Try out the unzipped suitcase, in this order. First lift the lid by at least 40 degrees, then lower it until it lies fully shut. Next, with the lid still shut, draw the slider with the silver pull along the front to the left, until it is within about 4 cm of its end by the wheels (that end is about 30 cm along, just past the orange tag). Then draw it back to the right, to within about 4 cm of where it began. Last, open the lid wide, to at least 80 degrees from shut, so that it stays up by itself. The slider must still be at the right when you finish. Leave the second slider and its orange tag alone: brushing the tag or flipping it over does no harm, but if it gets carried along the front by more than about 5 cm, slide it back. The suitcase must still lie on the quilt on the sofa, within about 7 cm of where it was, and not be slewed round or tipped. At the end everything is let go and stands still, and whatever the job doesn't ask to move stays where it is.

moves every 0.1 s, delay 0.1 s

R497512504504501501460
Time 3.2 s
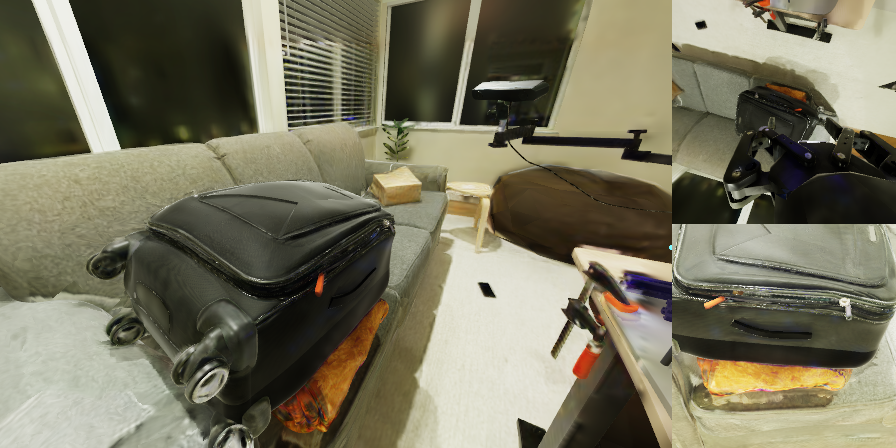C525 R537475318492597522469518407088e661413284

R493524508508502501460
R488543514514502503460
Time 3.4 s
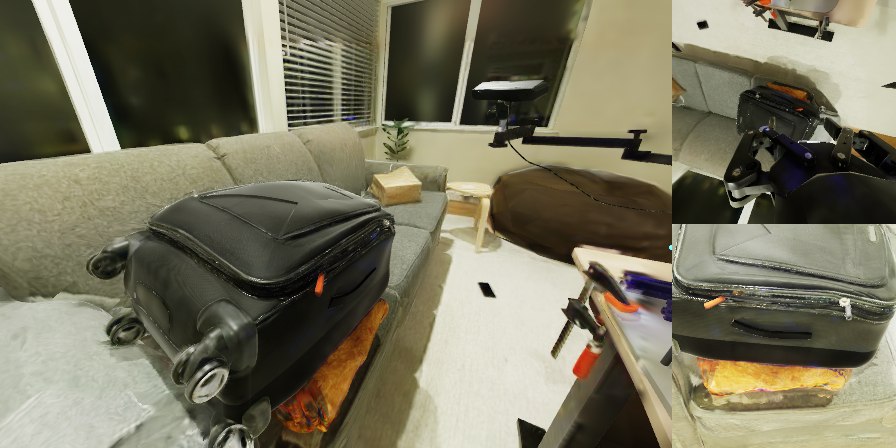C525 R536478319491596525468521408081e660413284

R485552518517503504460
R484557520517503506460
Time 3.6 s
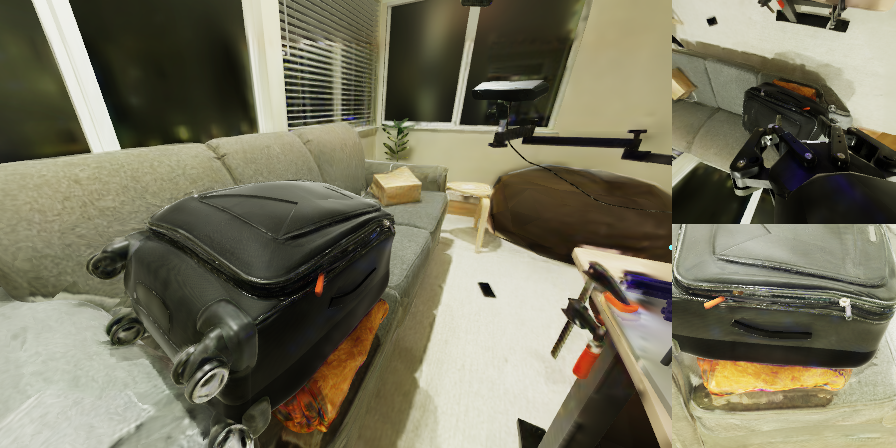C525 R535484321491594532467527410066e659413283

R484556520515502506460
R484554521512501508460
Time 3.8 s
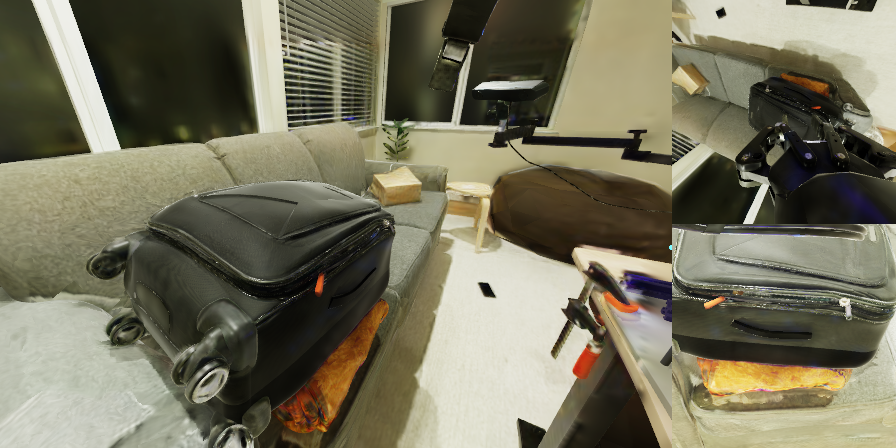C525 R532497325488589544463537415047e655412281

R484555521510501509463
R485555521507501512473
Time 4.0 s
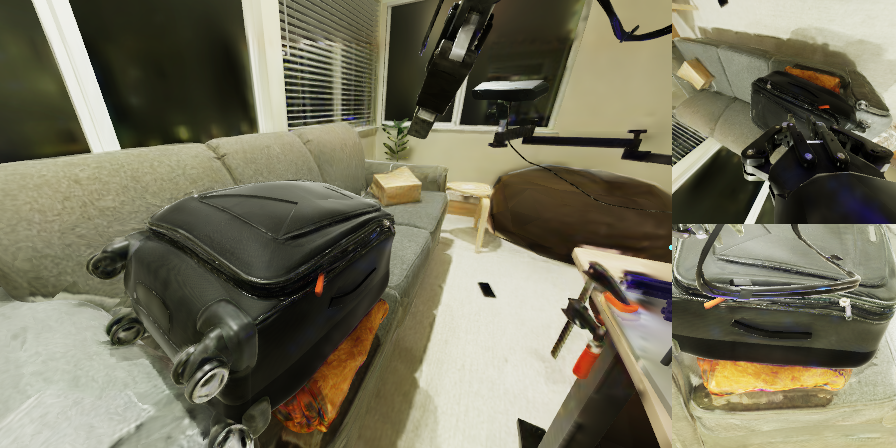C525 R529508329485584552460543419027e649411280

R485555522505501513483
R487550521502500513493
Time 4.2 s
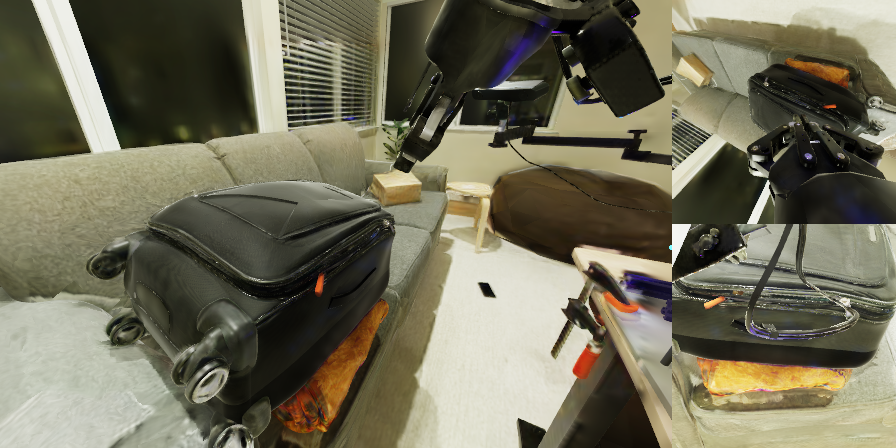C525 R526523335477579557455544422004e638410282

R490533513499500509500
R491527511499500508500
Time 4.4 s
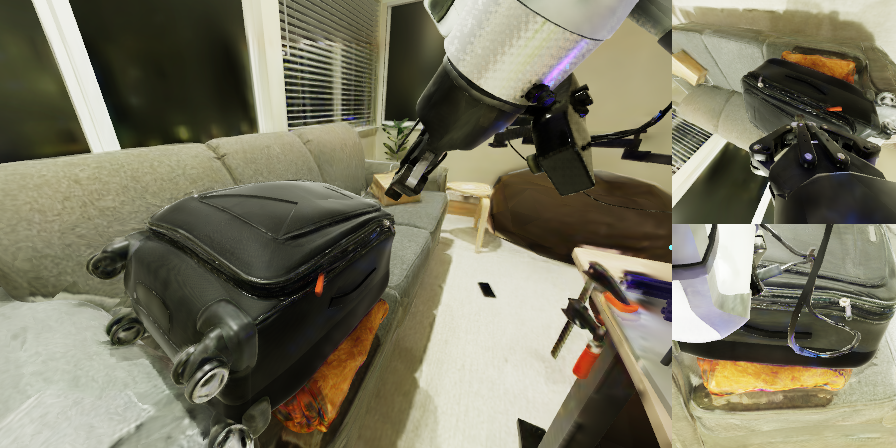C525 R524533338471577557451540422000e629410286

R492521508500500508500
R493532513497501511500
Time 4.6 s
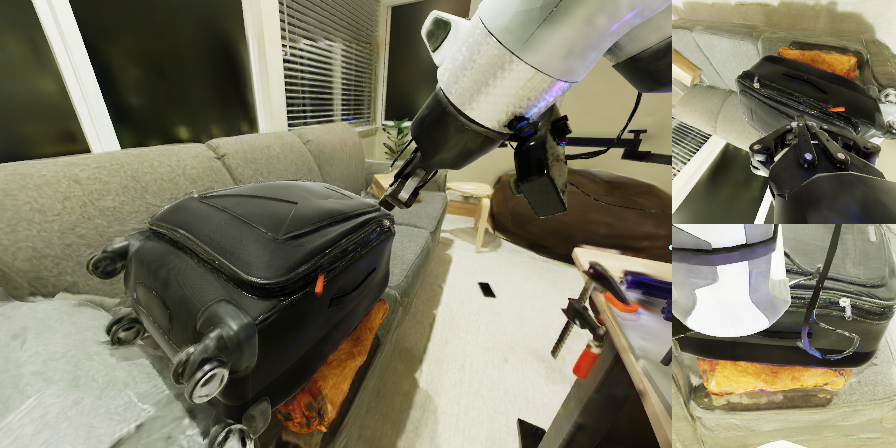C525 R523536340469576557450538422000e625410291

R493525514496501510500
R491533516496501512500
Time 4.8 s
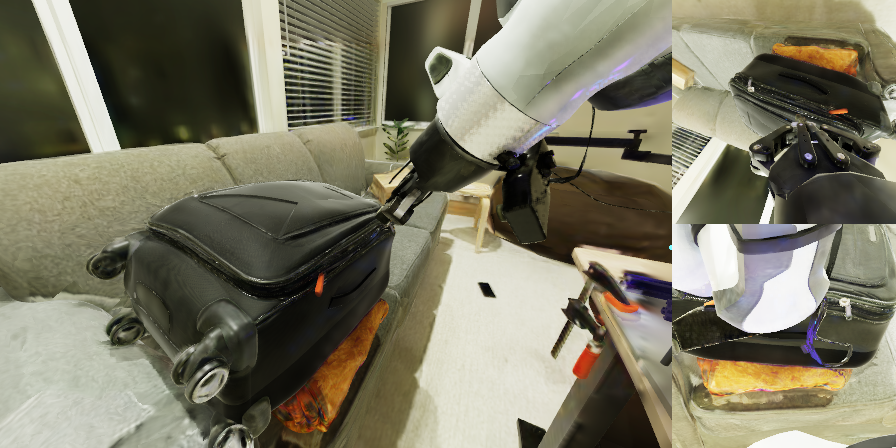C525 R522542342464574556446533422000e621410300

R493523511498501509500
R495527513496501510500
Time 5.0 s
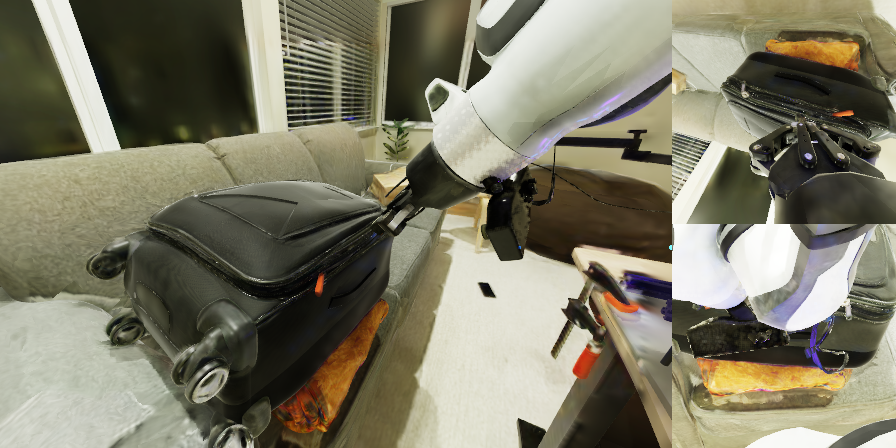C525 R520550345458573554443525422000e617413315

R495527516495502511500
R496526515496501510500
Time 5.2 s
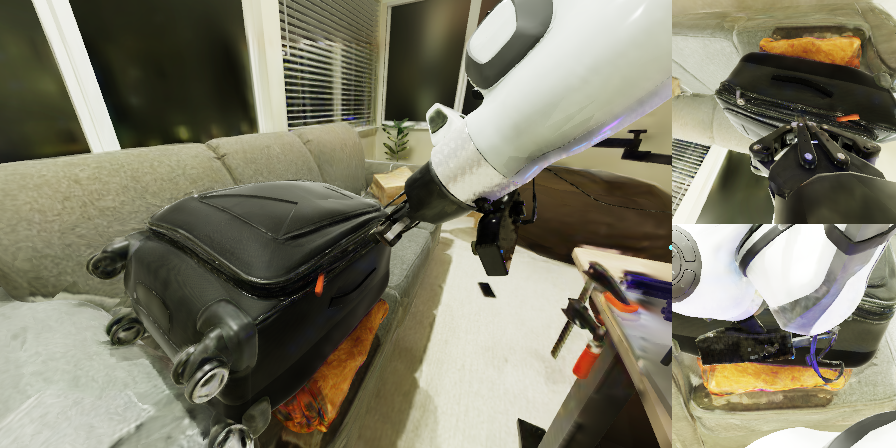C525 R520555348453571552440518422000e614416324

R498523512496501507500
R496506505498500504500
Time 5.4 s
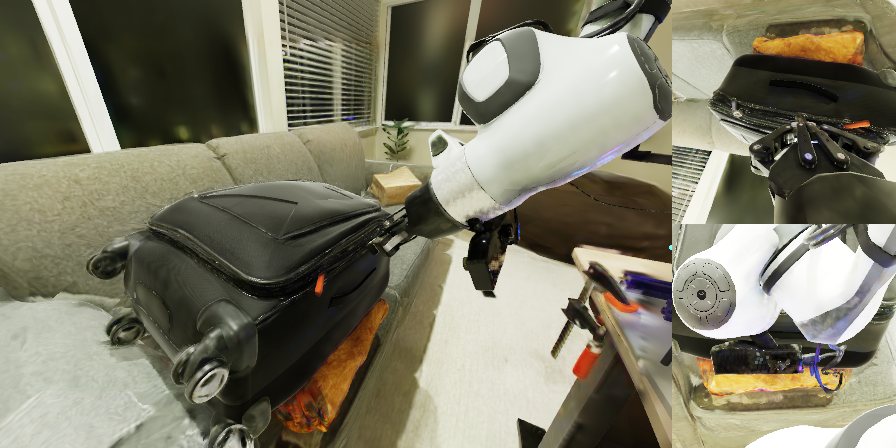C525 R520561350450570551439513422000e613420332

R498499501
R499498499
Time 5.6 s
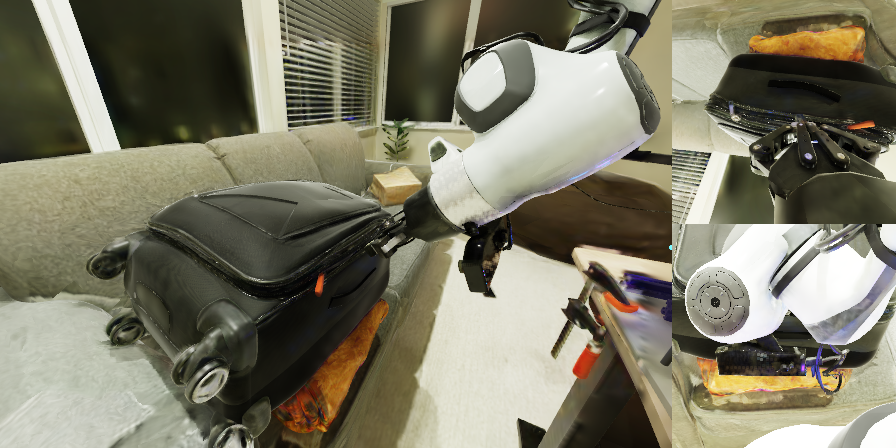C525 R519562352448569550438510422000e613421335

hold
hold
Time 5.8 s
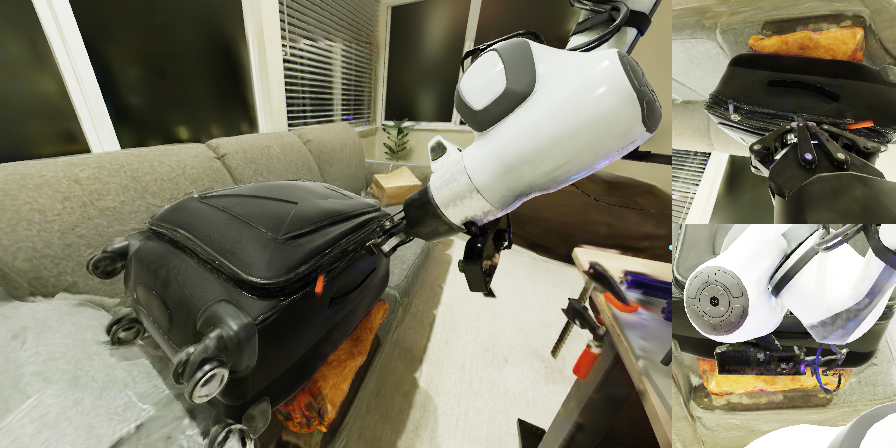C525 R519562352448569550438510422000e613421335

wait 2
R497500502
R495501503
